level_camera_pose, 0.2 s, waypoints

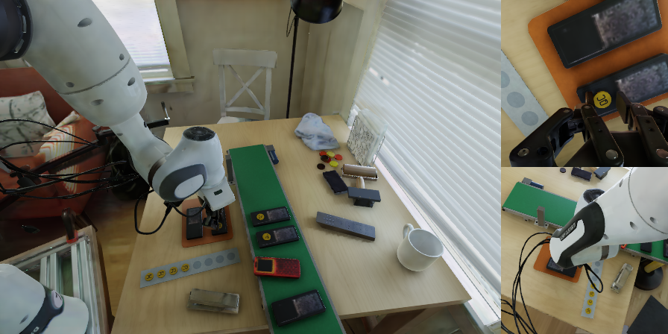R -119 648 446, 0 100 0, 21 0 98, 33. Camera 679, -1 68 74, 100 2 0
R470662362500600500521500598033

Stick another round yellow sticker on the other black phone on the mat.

R470657362500600500521500598033
